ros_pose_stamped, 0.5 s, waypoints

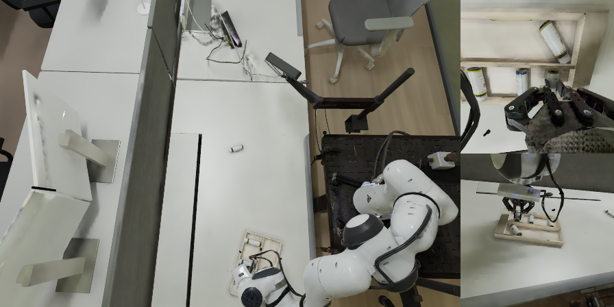R 577 346 26, 0 -1 -100, 26 97 -1, 23. Camera 649 151 1325, 0 -30 -95, -100 -1 0
pose: {position: {x: 0.5767, y: 0.3456, z: 0.0265}, orientation: {x: -0.130, y: -0.992, z: 0.004, w: 0.000}}
gripper: {position: 0.0229}

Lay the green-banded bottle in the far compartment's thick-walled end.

pose: {position: {x: 0.5798, y: 0.3474, z: 0.0224}, orientation: {x: -0.130, y: -0.992, z: 0.003, w: -0.001}}
gripper: {position: 0.0001}
